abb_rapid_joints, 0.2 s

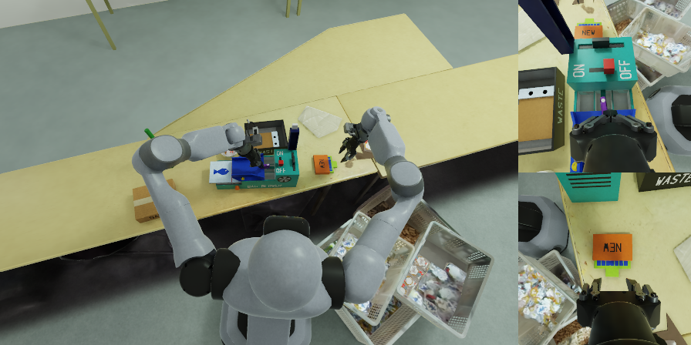R joints 32 57 -87 41 33 3 -79, 628 -319 80, -2 21 -98, 100 7 0, 53. L joints 125 62 -68 -86 -76 16 38, 527 62 112, 3 -42 -91, -100 -9 0, 0. Camera -95 41 1249, 46 3 -89, 6 -100 0
T_ROB_R: MoveAbsJ [31.6,56.8,-86.9,41.1,32.6,2.7,-78.7], vmax, fine, tool0;
T_ROB_R: g_MoveTo 52.7;
T_ROB_L: MoveAbsJ [125.2,61.6,-67.9,-85.7,-76.2,16.2,37.6], vmax, fine, tool0;
T_ROB_L: g_MoveTo 0.0;

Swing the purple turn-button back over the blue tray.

T_ROB_R: MoveAbsJ [31.5,57.0,-86.8,41.2,32.6,2.7,-78.5], vmax, fine, tool0;
T_ROB_R: g_MoveTo 53.6;
T_ROB_L: MoveAbsJ [125.2,61.7,-67.8,-85.0,-76.1,16.2,37.9], vmax, fine, tool0;
